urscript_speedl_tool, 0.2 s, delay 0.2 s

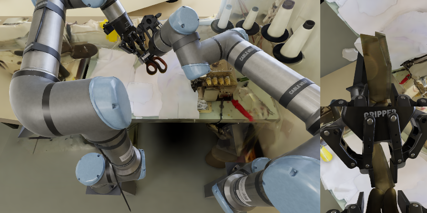R -66 579 558, -42 83 37, 67 0 74, 52. L -90 587 586, 47 82 -32, 56 0 83, 32. Camera 939, -2 88 48, 100 2 0

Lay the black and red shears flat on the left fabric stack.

speedl(in_tool([0.000, 0.000, 0.000, 0.00, 0.00, 0.00]), a=5) # right
rq_move(53) # right
speedl(in_tool([0.000, 0.000, 0.000, 0.00, 0.00, 0.00]), a=5) # left
rq_move(255) # left
